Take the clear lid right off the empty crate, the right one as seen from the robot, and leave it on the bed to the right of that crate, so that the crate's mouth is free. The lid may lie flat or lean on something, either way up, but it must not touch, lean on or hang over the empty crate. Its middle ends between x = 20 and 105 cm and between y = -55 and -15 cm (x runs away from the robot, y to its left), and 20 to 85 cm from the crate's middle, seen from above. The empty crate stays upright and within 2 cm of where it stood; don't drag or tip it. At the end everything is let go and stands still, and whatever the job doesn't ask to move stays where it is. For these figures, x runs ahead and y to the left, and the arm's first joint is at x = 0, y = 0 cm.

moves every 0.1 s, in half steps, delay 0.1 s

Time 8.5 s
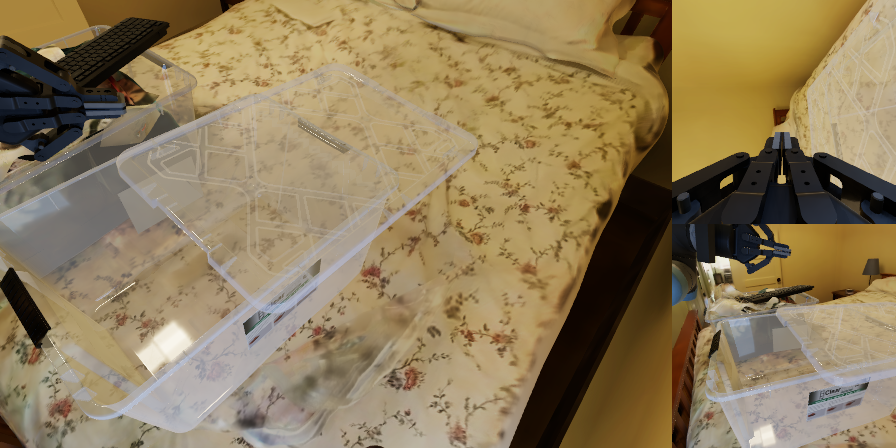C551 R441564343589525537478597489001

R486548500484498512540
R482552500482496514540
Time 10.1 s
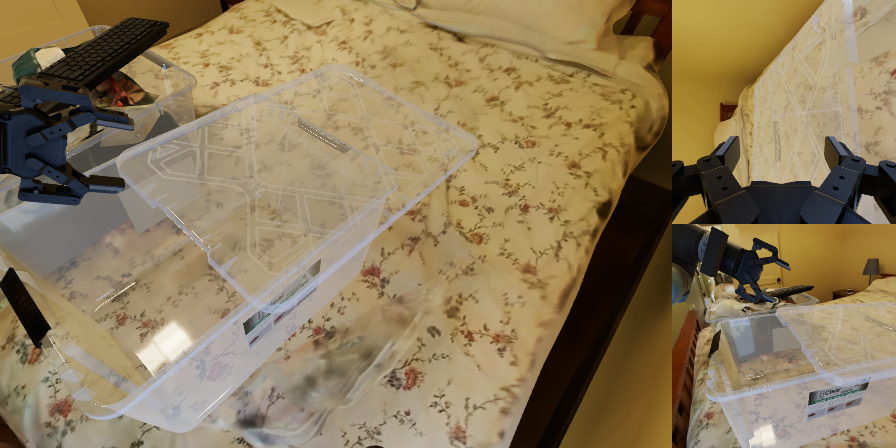C551 R437584343581550531461585464075

R499556508482496514500
R501552506482498512500
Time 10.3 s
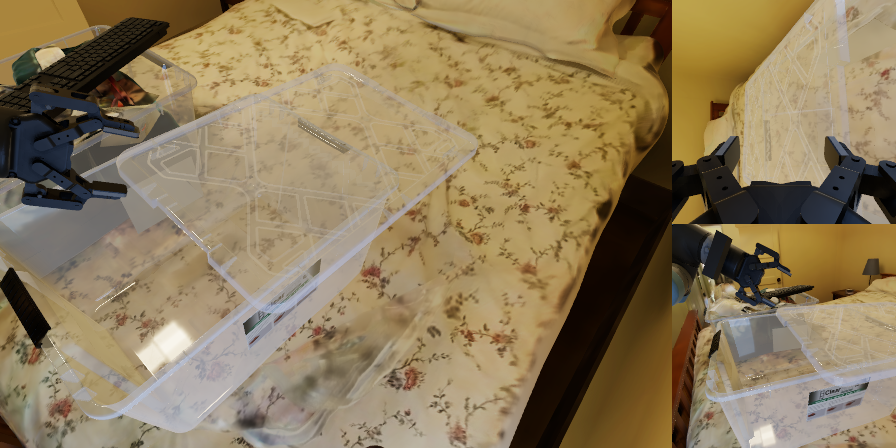C551 R437587343579553530459583461075

R501548506484498512500
R501544506485498510500
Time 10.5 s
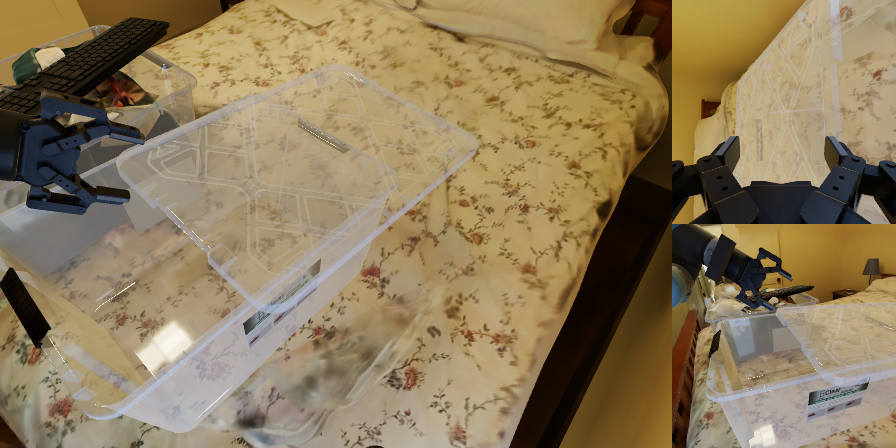C551 R437589344578556529457580458075

R501536506489498509500
R501534506489498509500
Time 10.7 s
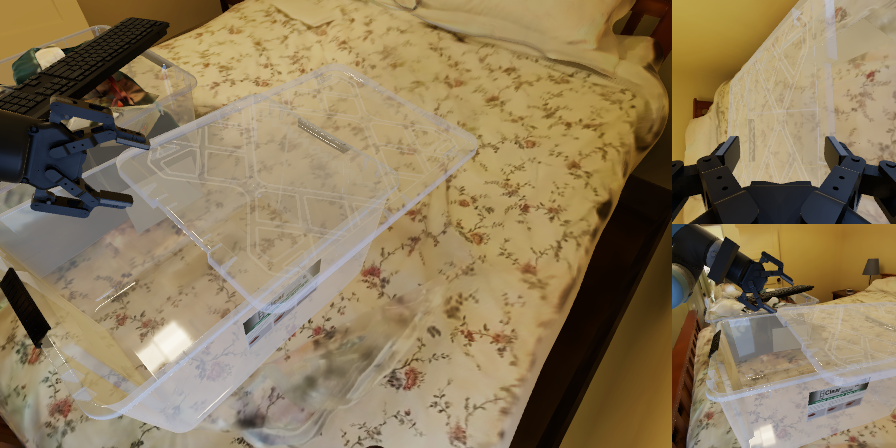C551 R437592344576559527456578456075

R501530506491498509500
R501530504491498507500
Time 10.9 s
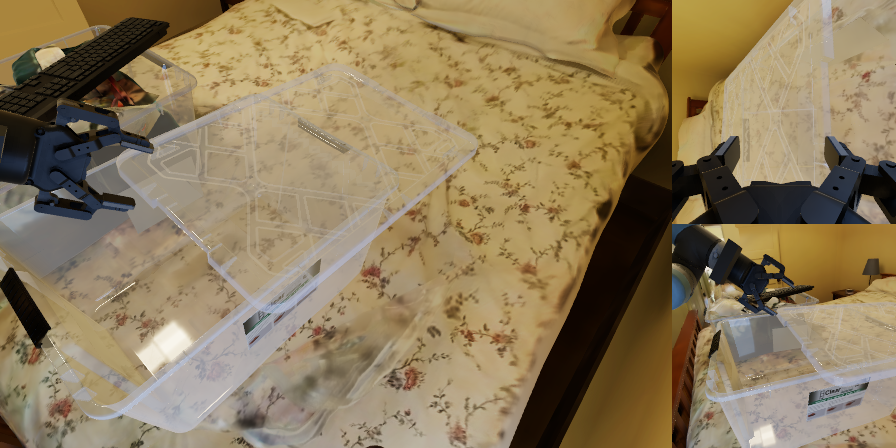C551 R437593344575560526455577454075

R503528504491498507500
R503526504491498507500
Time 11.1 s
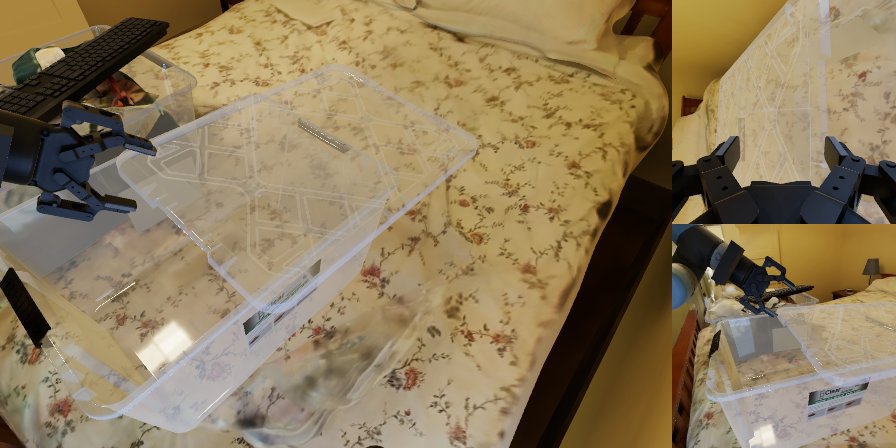C551 R437595345574562526454575453075

R503524504493498505500
R504522503493498505500
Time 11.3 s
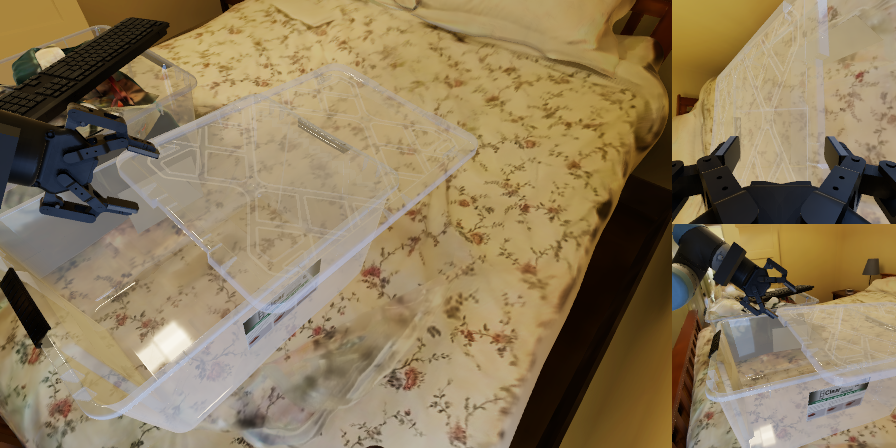C551 R437596345574563525453574451075

R502522502493500505500
R502520502493500505500
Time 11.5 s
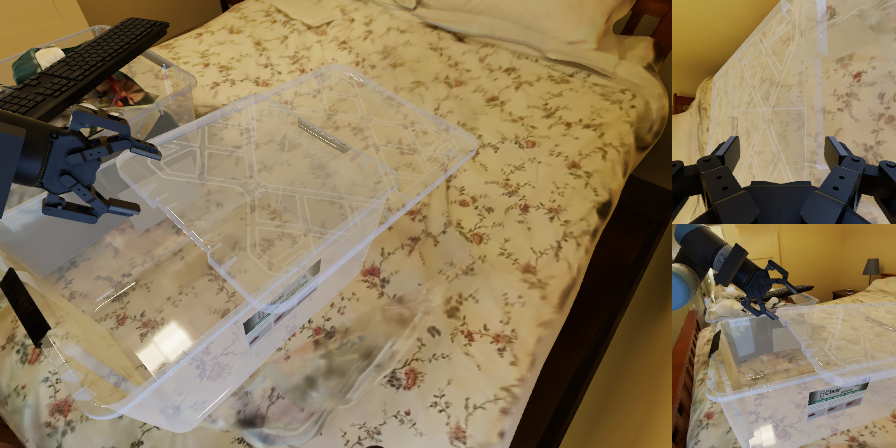C551 R438597345573564525453573450075

R502520502494500503500
R502518502496500503500
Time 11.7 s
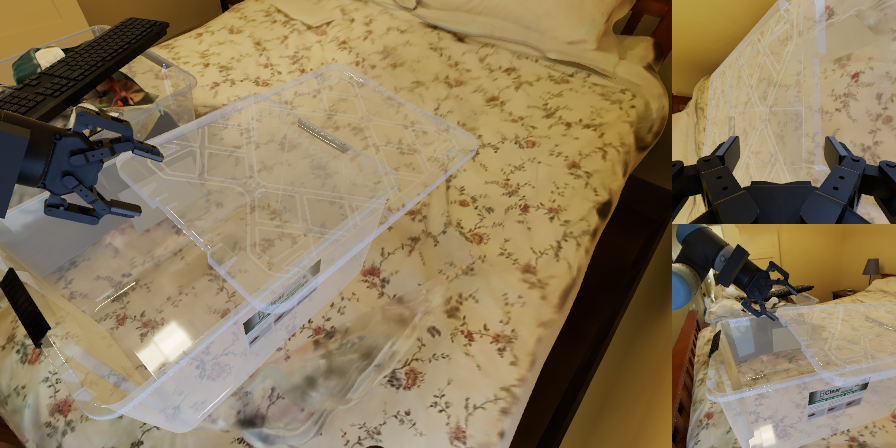C551 R438597345572565524452572449075

R502516502
R500516502496500503500
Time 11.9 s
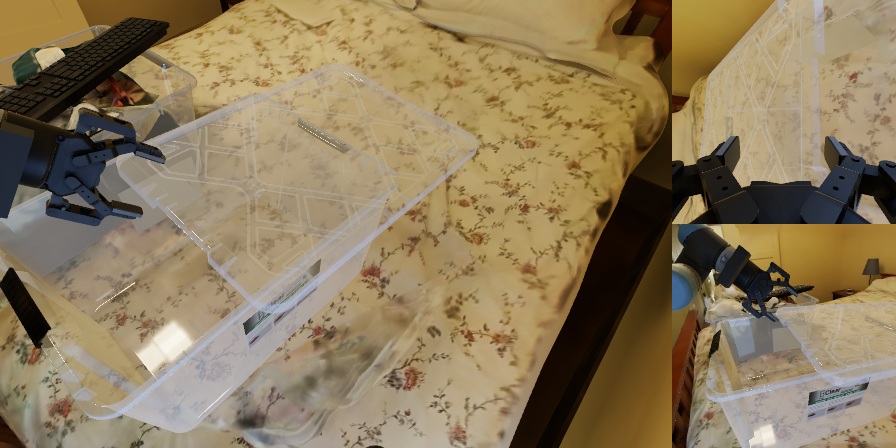C551 R438598345572565523452571449075

R500514502
R500514502
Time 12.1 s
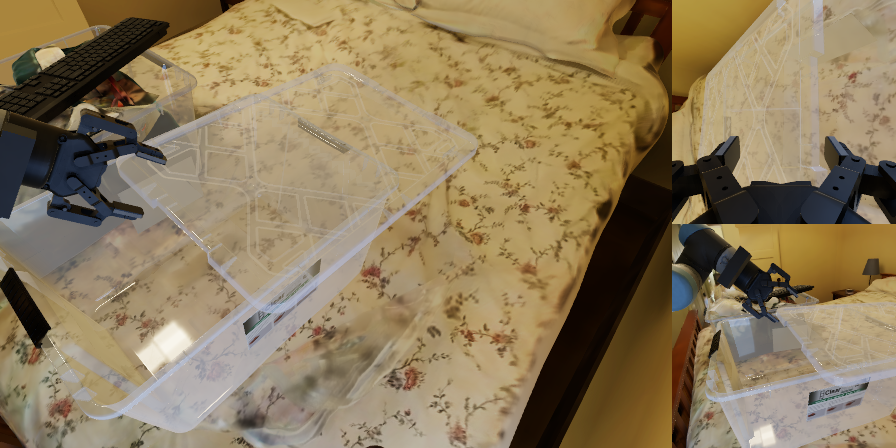C551 R438599345572566523452571449075

R500514502496498503500
R502514502
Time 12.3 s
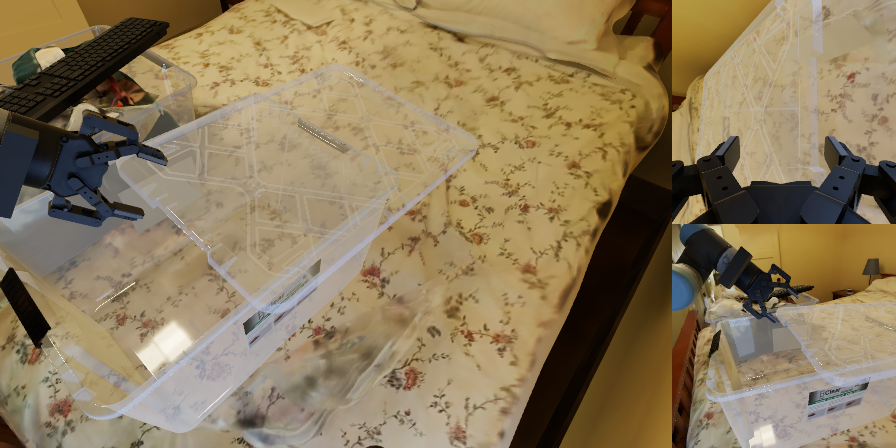C551 R438599345572566522451570448075

R502516502
R502516502496500503500
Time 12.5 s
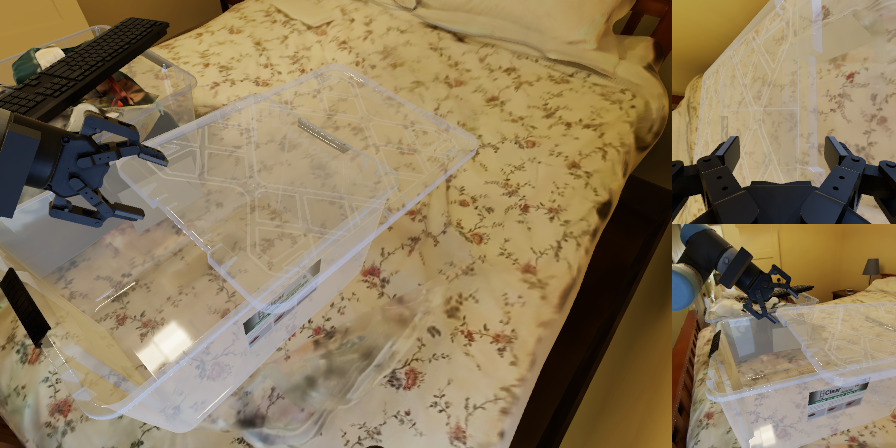C551 R438600345571567522451570447075

R502516502
R500514502
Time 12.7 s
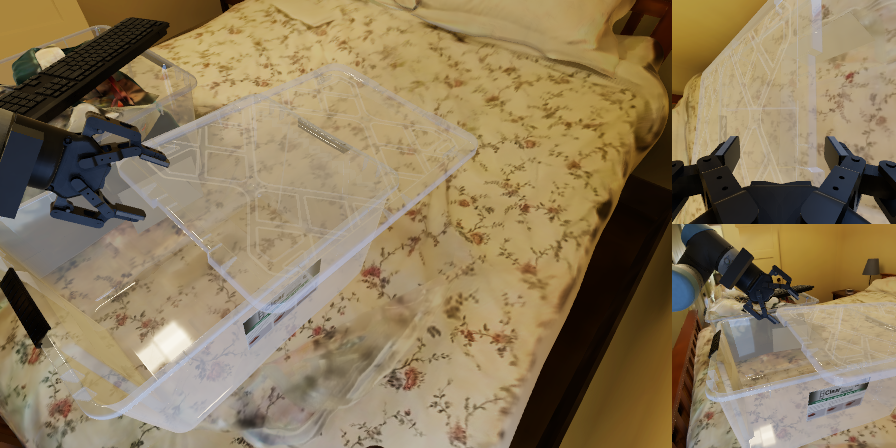C551 R438600346571567522451569447075

R500512502
R500510502
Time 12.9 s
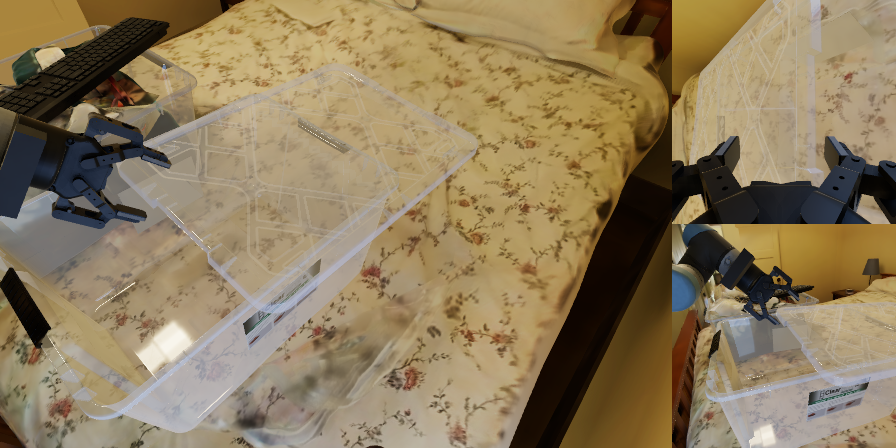C551 R438601346571567522451569447075

R498508502
R498508502
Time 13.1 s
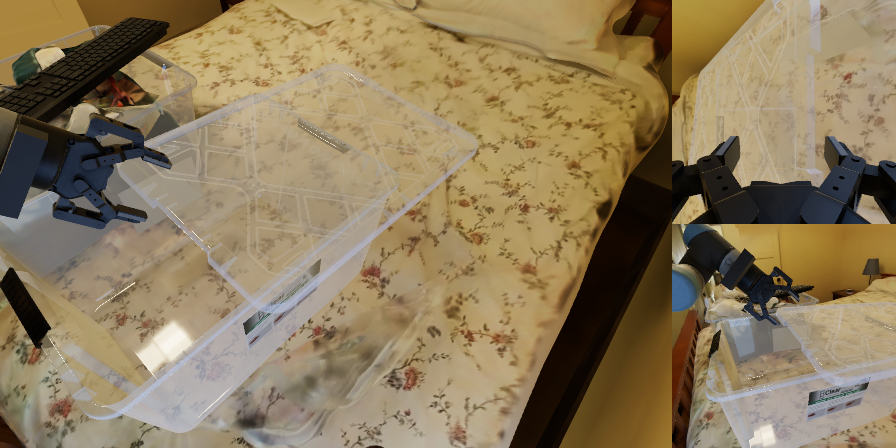C551 R439601346571568521450569447075

R498506502
R498504502
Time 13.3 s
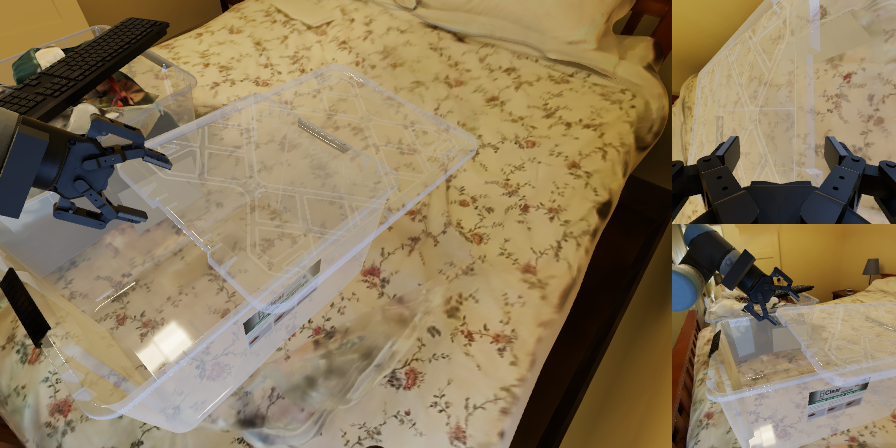C551 R438601346570568521450568447075

hold
hold
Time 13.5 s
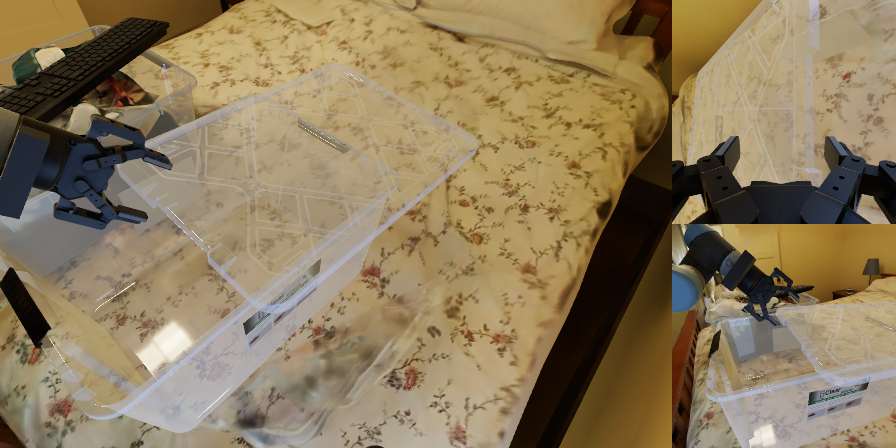C551 R438602346570568521450568446075

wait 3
R510508501
R518516502
R526524505500498500500
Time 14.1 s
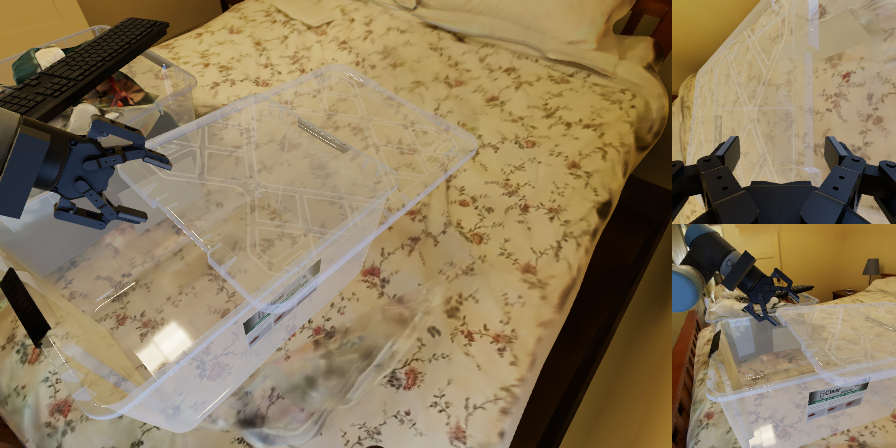C551 R439602346570568521450568446075

R531530506
R535532507
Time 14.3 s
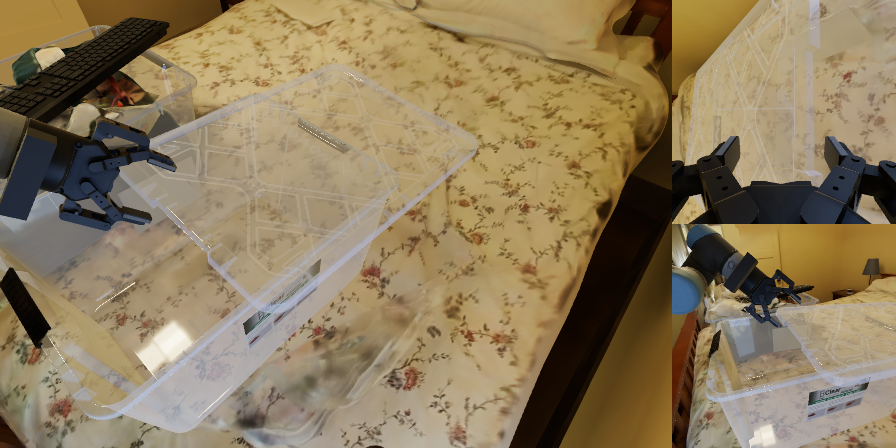C551 R440603346570568521450568446075

R531530506
R533530506498500500495
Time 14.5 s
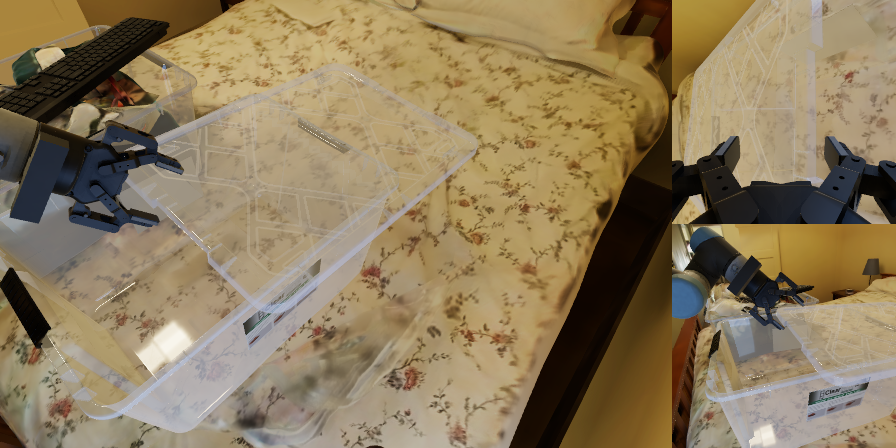C551 R442605347570568522451568446075

R533532506498500500495
R533532506500500500495
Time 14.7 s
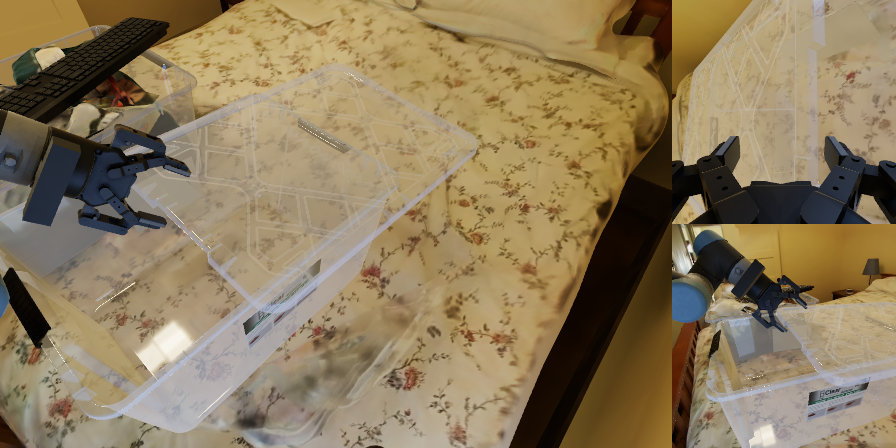C551 R444607347570568521450568446075

R531528506
R526522505502500498487
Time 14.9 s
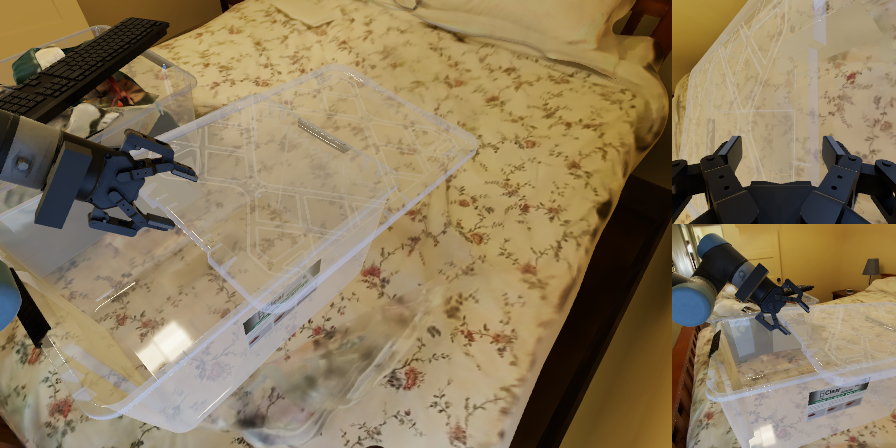C551 R446609348570568521450568446070

R520516503502500498488
R514500502505500495476
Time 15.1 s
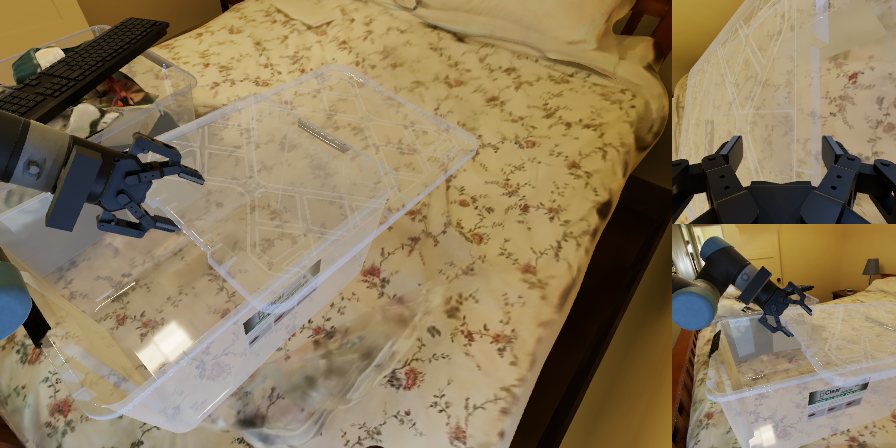C551 R447610348570568522451568446070

R510486499507500493476
R506474499511500489475
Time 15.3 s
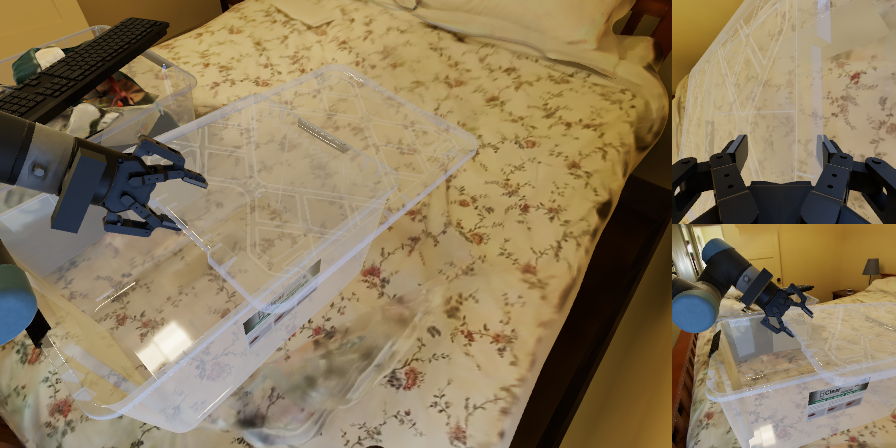C551 R448610348571567522451569447058

R504464497514500488478
R504456497516500486460
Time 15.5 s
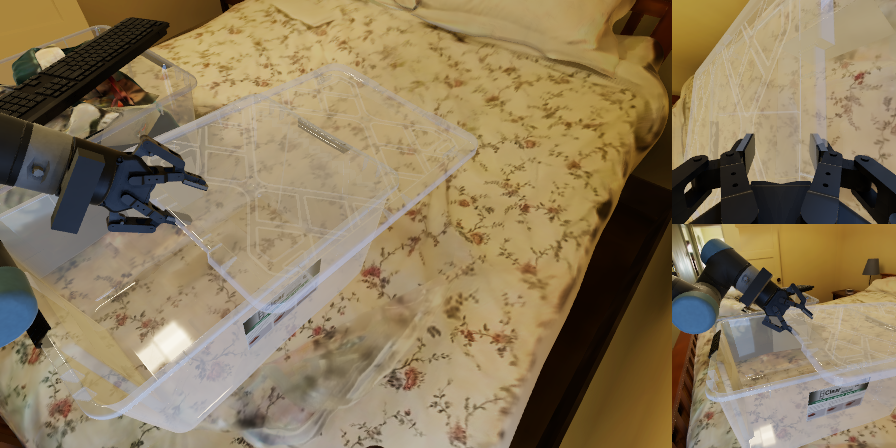C551 R448609349572565524453571448046

R504452497516500484460
R506442499518500482461
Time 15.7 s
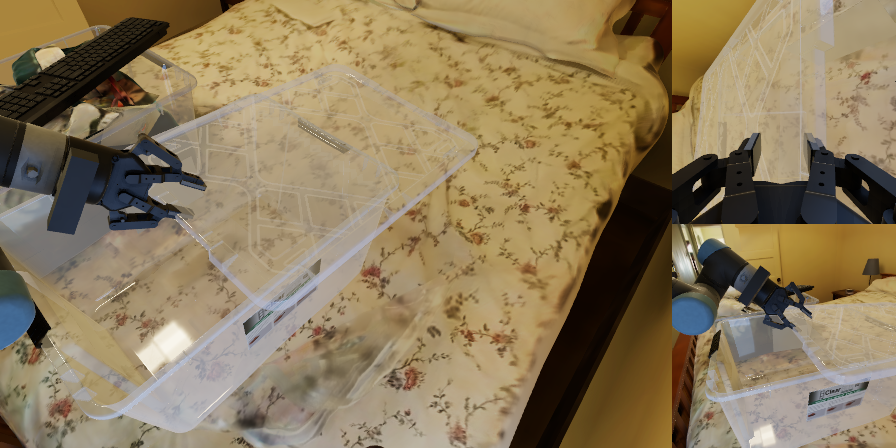C551 R448607348574562526455574451036

R510434501521502481464
R513422506523502477476
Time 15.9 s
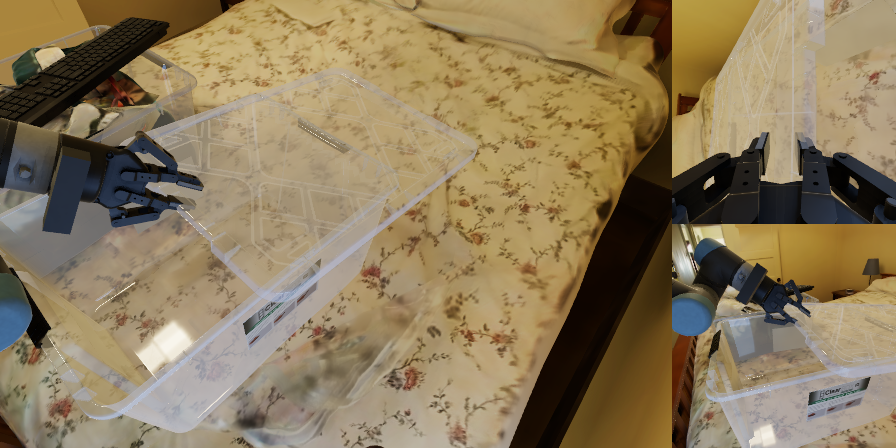C551 R448603349576559528457578453011

R517416510525502477488
R520412515525502475490
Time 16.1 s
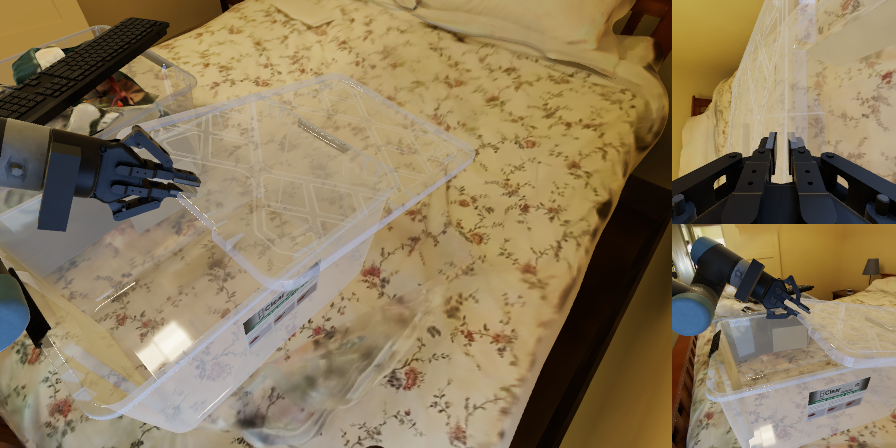C551 R449599349579554530461582457009

R524408517525502475491
R520430515521500481493
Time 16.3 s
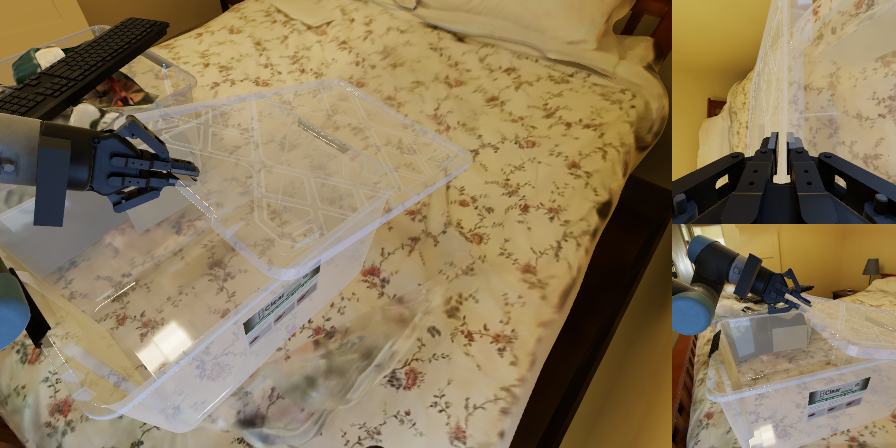C551 R450594350581548533465586462006

R515450510514500488494
R509470505509500493494
